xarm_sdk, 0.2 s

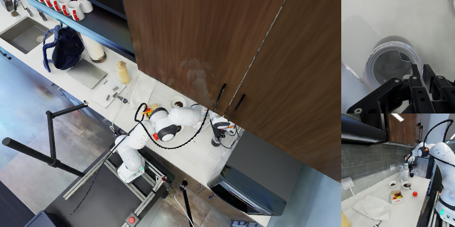R 605 -305 131, -11 8 -99, 55 83 1, 9. Camera -59 -449 1602, 32 32 -89, 71 -70 0
arm.set_servo_cartesian([605.0, -305.5, 130.6, 179.6, -7.7, 146.4])
arm.set_gripper_position(94)

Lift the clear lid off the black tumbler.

arm.set_servo_cartesian([575.5, -293.8, 166.5, 180.6, -7.4, 154.0])
arm.set_gripper_position(0)
